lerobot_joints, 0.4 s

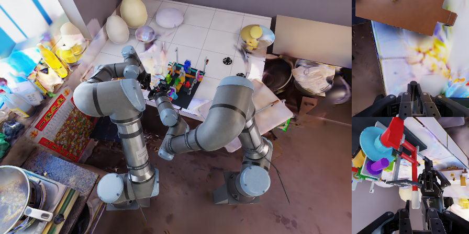R joints -24 -120 -120 27 44 -162, 551 117 175, 89 23 -39, -30 95 -12, 27. L joints -84 -124 -89 -64 78 304, 648 190 35, -11 -22 -97, 89 -45 0, 13. Camera -122 18 1068, 47 0 -89, -4 -100 -2
{"right_j1.pos": -24.3, "right_j2.pos": -120.3, "right_j3.pos": -120.5, "right_j4.pos": 26.6, "right_j5.pos": 44.2, "right_j6.pos": -162.0, "right_grip.pos": 30, "left_j1.pos": -83.7, "left_j2.pos": -124.5, "left_j3.pos": -89.0, "left_j4.pos": -64.3, "left_j5.pos": 77.9, "left_j6.pos": 303.7, "left_grip.pos": 15}

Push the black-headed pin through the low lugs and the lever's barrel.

{"right_j1.pos": -24.3, "right_j2.pos": -120.3, "right_j3.pos": -120.5, "right_j4.pos": 26.6, "right_j5.pos": 44.2, "right_j6.pos": -162.0, "right_grip.pos": 31, "left_j1.pos": -84.7, "left_j2.pos": -124.0, "left_j3.pos": -90.1, "left_j4.pos": -63.7, "left_j5.pos": 77.7, "left_j6.pos": 302.8, "left_grip.pos": 0}
